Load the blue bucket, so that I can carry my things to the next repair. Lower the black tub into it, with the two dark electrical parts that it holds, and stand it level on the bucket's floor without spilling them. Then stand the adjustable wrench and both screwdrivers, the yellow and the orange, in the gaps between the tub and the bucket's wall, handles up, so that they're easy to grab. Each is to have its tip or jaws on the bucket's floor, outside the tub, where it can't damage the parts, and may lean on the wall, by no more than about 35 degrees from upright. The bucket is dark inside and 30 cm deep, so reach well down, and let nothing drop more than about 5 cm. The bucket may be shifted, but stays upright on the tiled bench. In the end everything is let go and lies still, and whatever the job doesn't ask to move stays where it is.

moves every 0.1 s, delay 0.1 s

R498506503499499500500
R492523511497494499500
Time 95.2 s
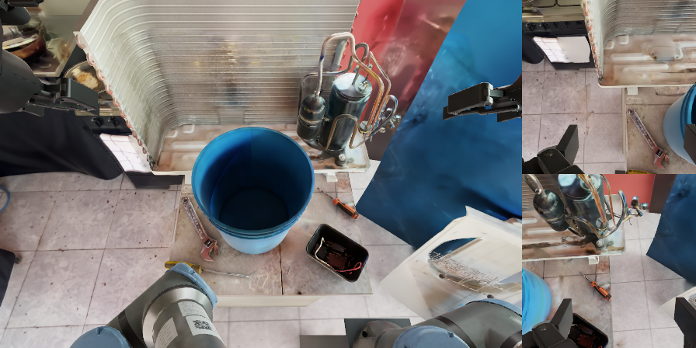C558 R589588334500588547600501498088 L419587336502588547600498500087

R483548521494488498500
R476575527492482497500
R473597526490478497500
R473614519489474497500
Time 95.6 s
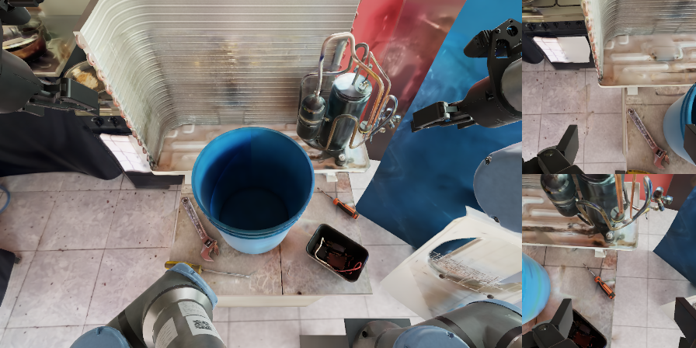C558 R582610342494592539599499516088 L419587336502588547600498500087

R474625506488471498500
R477628490488469500500
R482624473488469502500
R486615459489470503500
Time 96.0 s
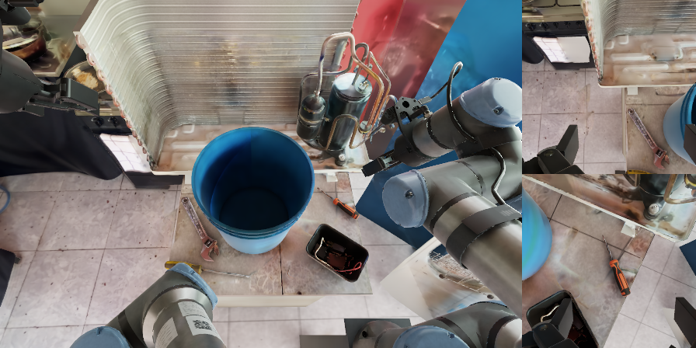C558 R573656341483596520585504552088 L419587336502588547600498500087

R490600448491472504500
R493582444493476505500
R496562446495480506500
R497543456496485505500
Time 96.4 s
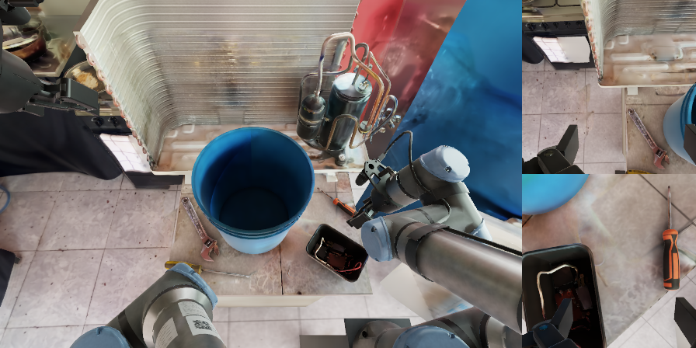C558 R570688322473596504564515575088 L419587336502588547600498500087

R499525471497491503500
R500510488499496501500
R500502497
hold
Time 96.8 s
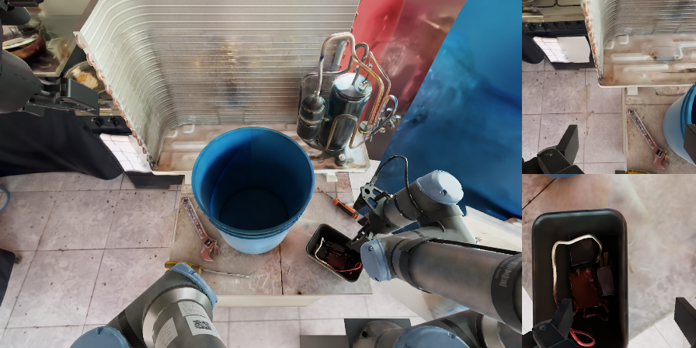C558 R569694314471596500557518580088 L419587336502588547600498500087

hold
hold
hold
R500506500500500500460
R500512500499500500460
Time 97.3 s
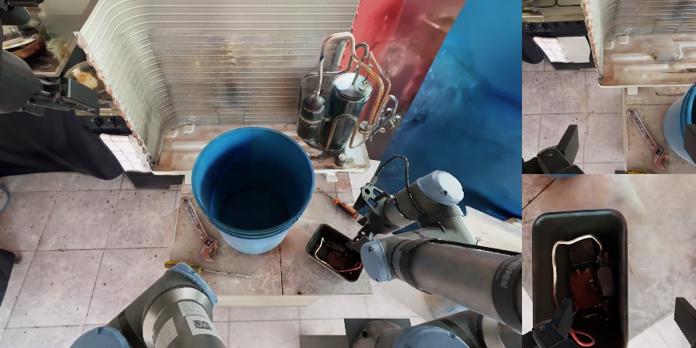C558 R569694315471596500557518580087 L419587336502588547600498500087

R500516499499500500460
R499515499499500500463
R498515499500500500478
R497515500500500500487
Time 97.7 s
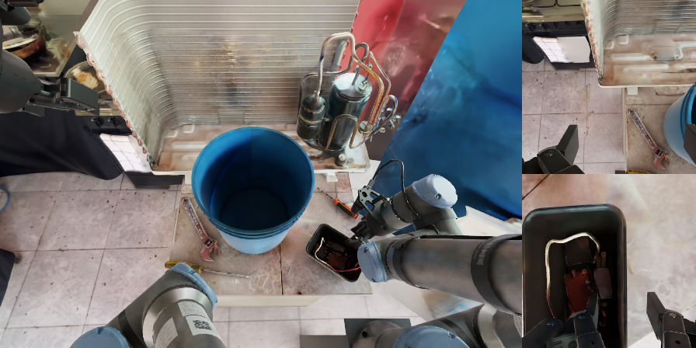C558 R569700314471596499557518580032 L419587336502588547600498500087

R497515499
R497513500
R498511499
R498509500
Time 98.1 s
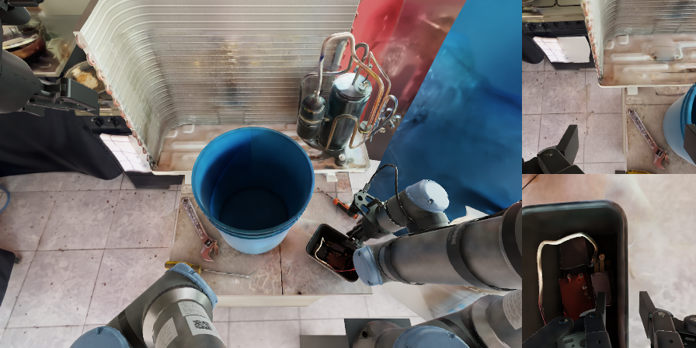C558 R568705314471596499557518580032 L419587336502588547600498500087

R499507499
R499505499
R499502499500500500468
R499500500500500500468
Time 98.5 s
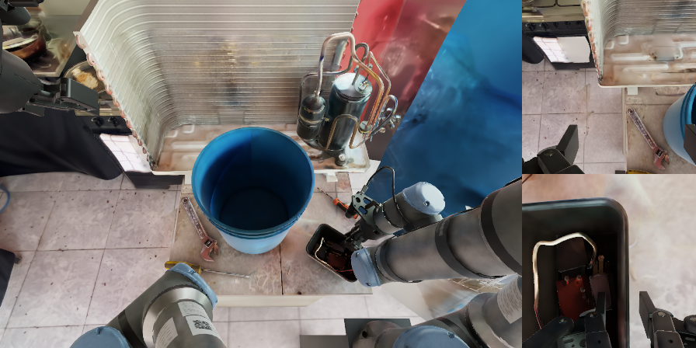C558 R567706314470596499557518580023 L419587336502588547600498500087

R500500500500500500470
R500500500500500500486
R500500500500500500495
R500500500500500500495
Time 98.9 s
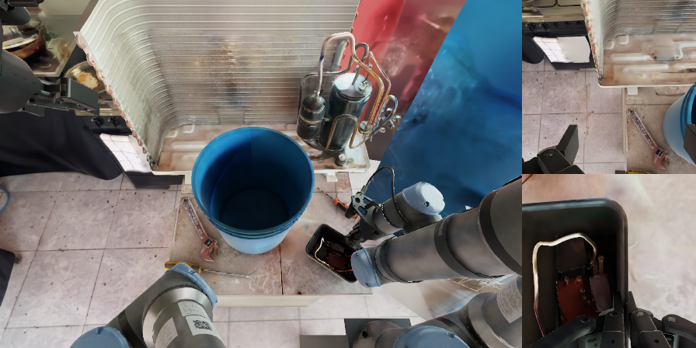C558 R567706314471596499557518580005 L419587336502588547600498500087

R500491500500500500495
R500483500
R499470501500497500495
R499465500500493500495
R498453500500487500495
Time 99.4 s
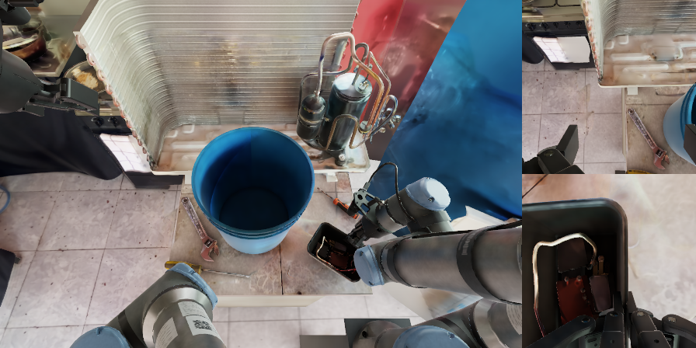C558 R567698314471596498554519582005 L419587336502588547600498500087

R497447499500483500495
R496439499501480500495
R496438498501479500495
R495436498500479500495
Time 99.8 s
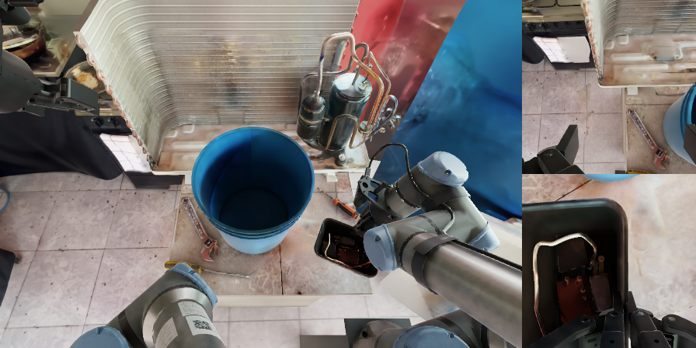C558 R566674313473596490531518593005 L419587336502588547600498500087

R494436499500479500495
R489437501500479501495
R484438502501479501495
R476441504500479500495
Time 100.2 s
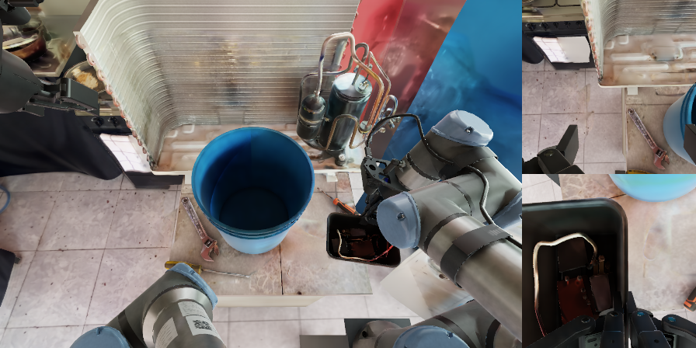C558 R563654313475595484508519598005 L419587336502588547600498500087

R472443505500479500495
R465448508500478500495
R461452509500478500495
R455458511500479500495
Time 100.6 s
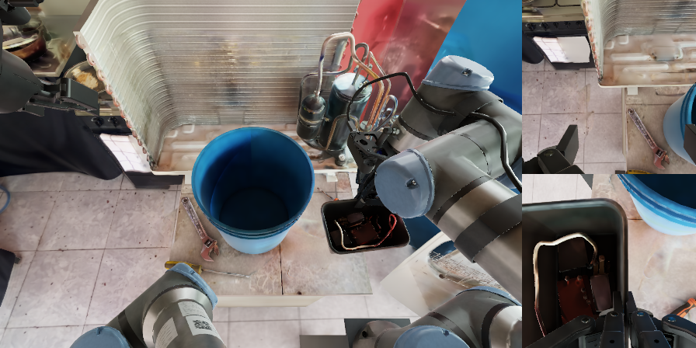C558 R549633316481596477478519596005 L419587336502588547600498500087

R452460513500479500495
R450463514500479500495
R449464514500479500496
R449466513500479500495
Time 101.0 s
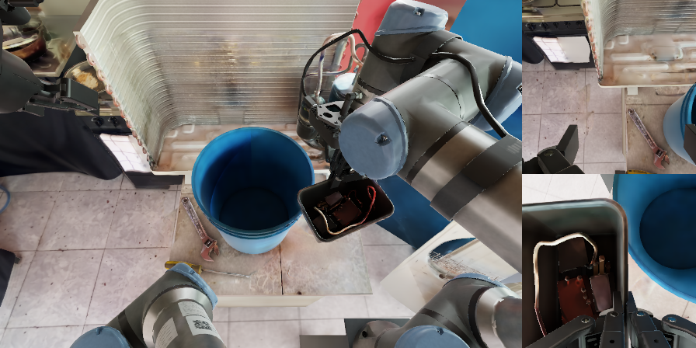C558 R531619321488596473454519587005 L419587336502588547600498500087

R449465513500479500495
R449465513500479500496
R449465514500479500495
R468479509500486501495
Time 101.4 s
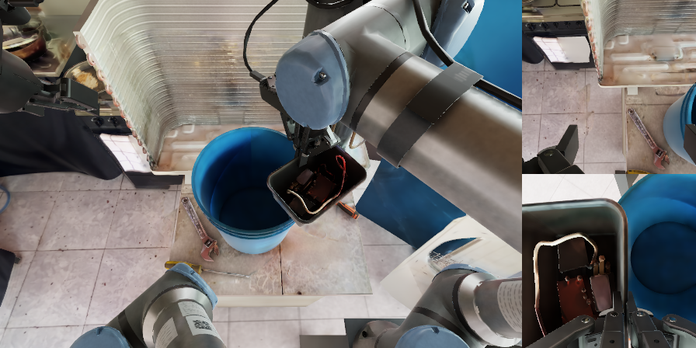C558 R513607326495596471433519572005 L419587336502588547600498500087

R486491504500494500495
hold
hold
hold
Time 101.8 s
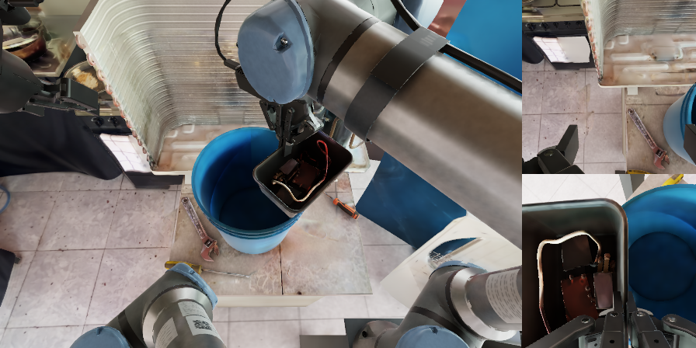C558 R512606327496595471431519570005 L419587336502588547600498500087

hold
R496506503
R487525512500498500496
R475553522500496500496
R467579529500494500495
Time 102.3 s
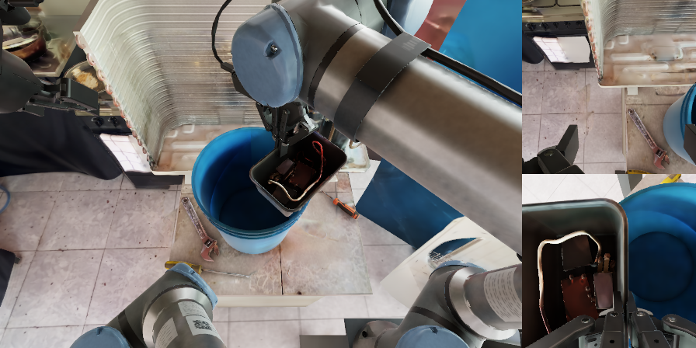C558 R508614331497596471430519569005 L419587336502588547600498500087

R465597529500494500496
R468606526500494500495
R475606519500493500495
R482597513500494500496
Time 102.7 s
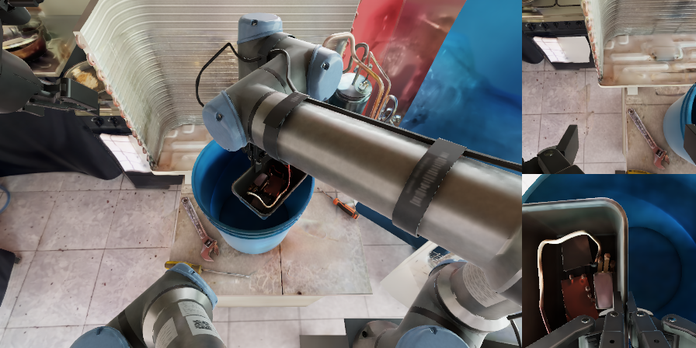C558 R496650341498596471425518563005 L419587336502588547600498500087

R490578506500495500496
R495551502
R499523500
R500506500
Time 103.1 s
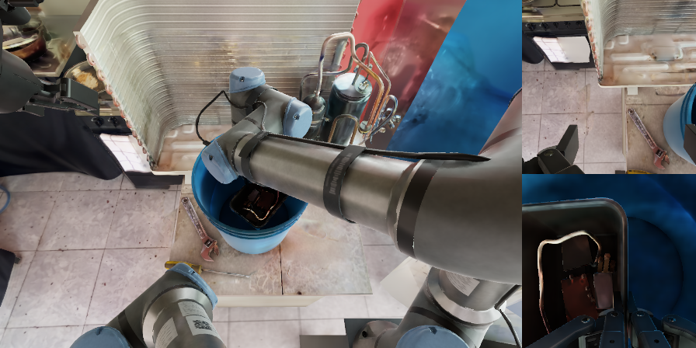C558 R493671343500596471422518560005 L419587336502588547600498500087

hold
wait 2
R501506499
R501512499
R500511500
